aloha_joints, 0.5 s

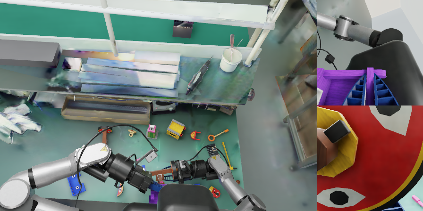R joints -25 -34 41 -73 45 -72 -14, 244 33 200, -20 98 0, 96 19 -20, 20. L joints -102 100 -94 -140 11 -49 -58, 134 10 519, -36 -92 -17, -33 -5 94, 12. Camera 57 56 1356, 45 1 -89, 6 -100 2
[-1.783, 1.746, -1.637, -2.449, 0.189, -0.854, -1.005, 0.12, -0.435, -0.589, 0.709, -1.275, 0.792, -1.255, -0.238, 0.20]

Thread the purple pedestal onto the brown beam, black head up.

[-1.768, 1.742, -1.650, -2.439, 0.174, -0.842, -0.987, 0.00, -0.439, -0.584, 0.709, -1.265, 0.790, -1.263, -0.243, 0.06]
